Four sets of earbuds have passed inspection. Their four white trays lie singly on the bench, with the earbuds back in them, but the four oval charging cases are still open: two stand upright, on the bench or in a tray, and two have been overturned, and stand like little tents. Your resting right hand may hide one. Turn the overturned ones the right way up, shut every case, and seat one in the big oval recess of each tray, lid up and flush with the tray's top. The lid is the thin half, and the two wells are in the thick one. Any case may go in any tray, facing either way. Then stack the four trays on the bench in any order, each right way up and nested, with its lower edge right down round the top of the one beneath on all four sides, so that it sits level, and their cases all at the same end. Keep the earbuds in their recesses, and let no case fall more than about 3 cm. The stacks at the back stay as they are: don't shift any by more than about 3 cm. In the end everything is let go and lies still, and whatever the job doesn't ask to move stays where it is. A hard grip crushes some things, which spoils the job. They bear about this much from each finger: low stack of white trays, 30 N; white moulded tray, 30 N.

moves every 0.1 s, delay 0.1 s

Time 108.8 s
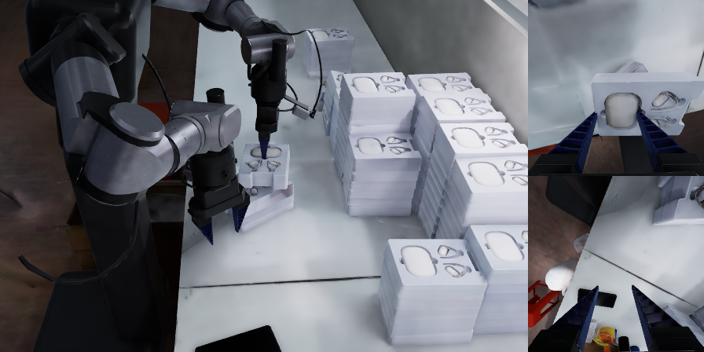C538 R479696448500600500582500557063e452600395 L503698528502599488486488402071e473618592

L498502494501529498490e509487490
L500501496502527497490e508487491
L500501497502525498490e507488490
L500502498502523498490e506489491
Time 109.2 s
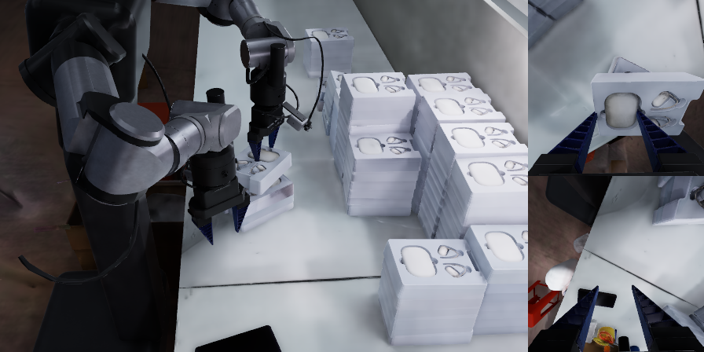C538 R479696448500600500582500557063e452600395 L502698526500599489447490416071e476613588

L501502500502520498490e505490492
L501502499502518499490e505491493
L502501500502515499490e504492494
L501501500501512499490e503493496
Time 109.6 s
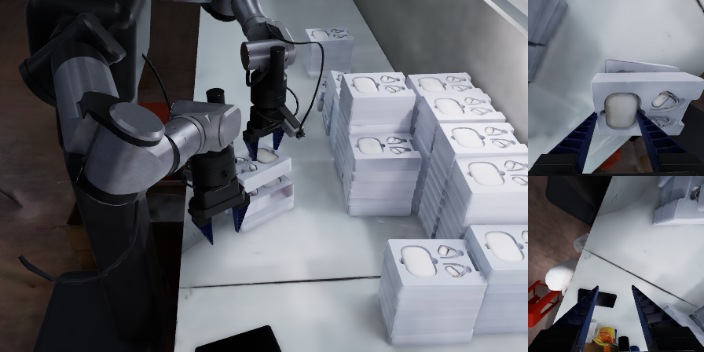C538 R479696448500600500582500557063e452600395 L503698525500600491425494434071e478609586

L500501501501509499490e502495498
L500501501501505499490e501497498
Le500499499
hold
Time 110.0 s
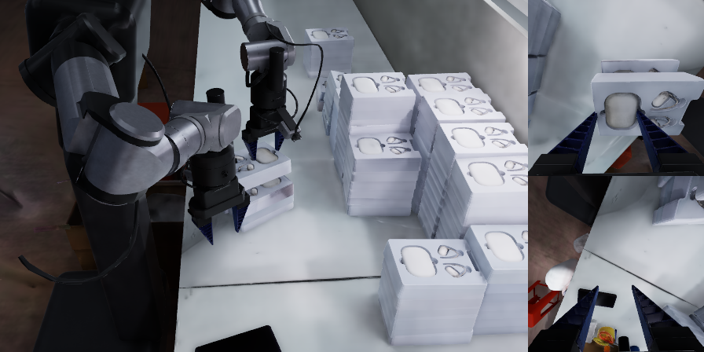C538 R479696448500600500582500557063e452600395 L503698525500600492419495442071e479607584

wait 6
L501502499
L501503497
L502504497
L502504497
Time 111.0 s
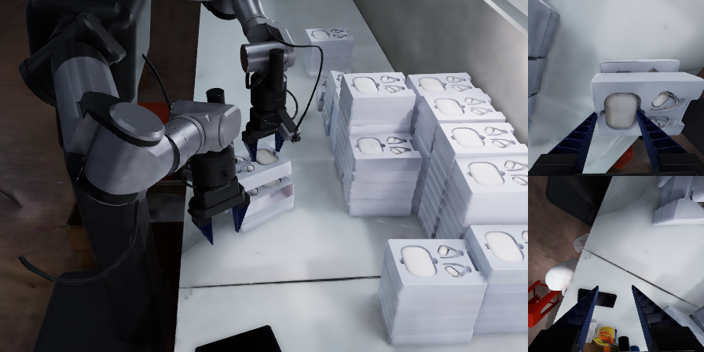C538 R479696448500600500582500557063e452600395 L503699525500600492418496443071e479607583

L503503497
L503503496
L503503496500501500490
L502503496
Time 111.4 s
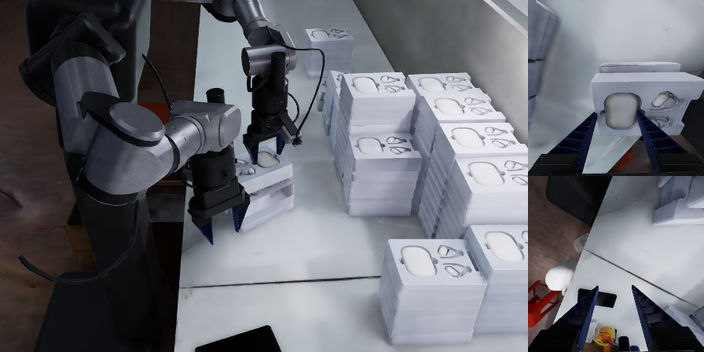C538 R479696448500600500582500557063e452600395 L504700523500600492418496443071e479608582

L502503496
L503504496
L503505497
L503505498
